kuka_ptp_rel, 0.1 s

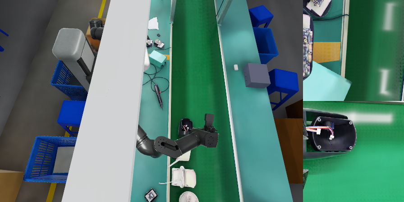R joints 91 -135 -77 -75 -35 22 63, 528 -219 198, -5 38 -92, 100 -4 -7, 42. L joints 67 22 54 -98 42 6 -51, 117 594 160, 78 -13 -61, -7 -99 13, 68. Camera 214 -514 1368, -3 39 -92, 100 7 0

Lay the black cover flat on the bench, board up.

R: GRIP(42.1)
L: PTP_REL {A1 -0.33, A2 0.03, A3 -0.08, A4 0.48, A5 -0.09, A6 -0.22, A7 -0.06}
L: GRIP(26.3)
